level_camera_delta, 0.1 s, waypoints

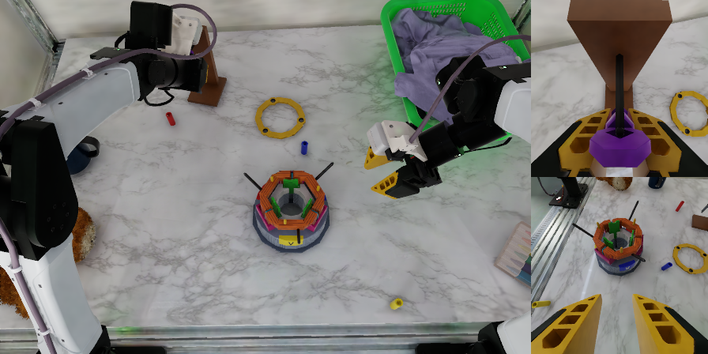R 152 570 286, -73 67 -11, -16 -1 99, 36. L -175 593 546, 18 74 65, 97 -1 -25, 19. Camera 696, -4 89 45, 100 5 0

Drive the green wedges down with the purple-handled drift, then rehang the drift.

R500500500500500500499 L498505493501498500481
